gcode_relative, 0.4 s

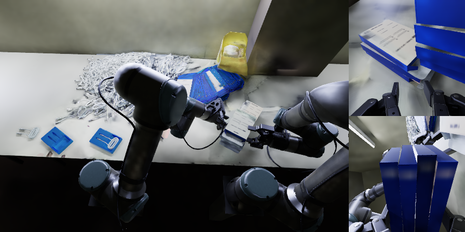R 247 -311 133, 22 98 1, -17 5 -98, 78. L 365 -261 36, 11 -78 -62, -99 -14 0, 46. Camera -189 -13 939, 54 4 -84, 5 -100 -1

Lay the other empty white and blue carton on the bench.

T1 G91 G1 X0.0 Y0.0 Z0.0 A0.0 B0.0 C0.0 S38.3
T2 G91 G1 X0.3 Y-3.8 Z0.1 A0.0 B0.0 C0.0 S3.3
